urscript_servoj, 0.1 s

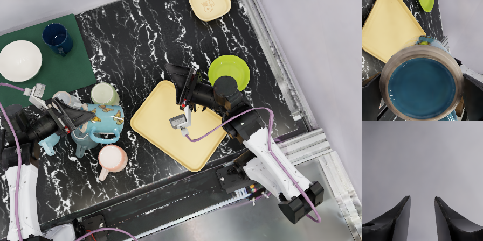R joints 16 54 54 -10 -33 -100, 313 -150 357, 65 74 -15, 3 17 98, 29. L joints -7 80 66 -27 55 -34, 303 119 250, 33 -86 -39, -18 -46 87, 85. Camera -20 -58 1306, 20 -7 -98, -35 -94 0
servoj([0.2768, 0.9441, 0.9379, -0.1774, -0.5680, -1.7487]) # right
rq_move(171) # right
servoj([-0.1162, 1.4016, 1.1439, -0.4770, 0.9558, -0.6013]) # left
rq_move(9) # left

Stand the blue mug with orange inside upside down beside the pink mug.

servoj([0.2901, 0.9360, 0.9546, -0.3478, -0.4720, -1.7540]) # right
rq_move(174) # right
servoj([-0.0018, 1.2804, 1.2304, -1.0846, 0.8221, -0.0339]) # left
rq_move(126) # left
